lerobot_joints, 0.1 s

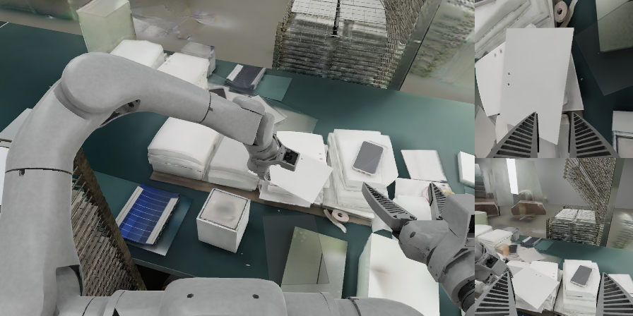R joints -134 -11 136 -168 140 -68 -5, 275 -333 479, 95 0 -33, 0 -100 1, 119. L joints -33 6 121 -100 -62 43 -18, 543 -131 214, 38 -23 -89, -81 38 -45, 43. Camera -109 -4 982, 67 -3 -74, -1 -100 3
{"right_j1.pos": -133.9, "right_j2.pos": -10.9, "right_j3.pos": 136.3, "right_j4.pos": -168.1, "right_j5.pos": 140.2, "right_j6.pos": -67.9, "right_j7.pos": -5.5, "right_grip.pos": 99, "left_j1.pos": -33.5, "left_j2.pos": 5.7, "left_j3.pos": 120.6, "left_j4.pos": -100.1, "left_j5.pos": -62.3, "left_j6.pos": 43.5, "left_j7.pos": -18.5, "left_grip.pos": 36}

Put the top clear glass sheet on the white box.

{"right_j1.pos": -133.9, "right_j2.pos": -10.9, "right_j3.pos": 136.3, "right_j4.pos": -168.1, "right_j5.pos": 140.2, "right_j6.pos": -67.9, "right_j7.pos": -5.5, "right_grip.pos": 99, "left_j1.pos": -30.6, "left_j2.pos": -1.8, "left_j3.pos": 122.6, "left_j4.pos": -91.3, "left_j5.pos": -56.3, "left_j6.pos": 38.0, "left_j7.pos": -24.3, "left_grip.pos": 32}
